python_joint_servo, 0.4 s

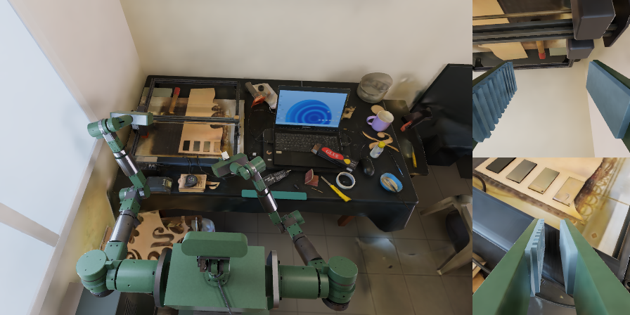R joints 145 -103 -116 -89 14 95 9, 566 29 99, 63 37 -68, 50 -86 0, 13. L joints 18 87 74 86 3 -109 19, 694 403 265, 76 -2 -65, 4 100 2, 58. Camera -133 -45 1214, 54 0 -84, 3 -100 2
right.servo_j([2.539, -1.795, -2.033, -1.556, 0.238, 1.665, 0.161])
right.gripper.move(0.013)
left.servo_j([0.313, 1.519, 1.297, 1.504, 0.049, -1.906, 0.328])
left.gripper.move(0.058)

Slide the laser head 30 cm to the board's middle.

right.servo_j([2.550, -1.801, -2.030, -1.540, 0.239, 1.689, 0.163])
right.gripper.move(0.012)
left.servo_j([0.359, 1.543, 1.143, 1.533, 0.155, -1.932, 0.464])
